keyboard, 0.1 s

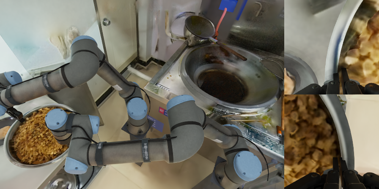R -380 831 336, -19 98 6, 87 19 -45, 4. L -692 819 480, 13 99 -8, 91 -16 -38, 5. Camera 963, 0 77 63, 100 0 0

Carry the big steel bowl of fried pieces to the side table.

R> f1 x4 L> f1 x5
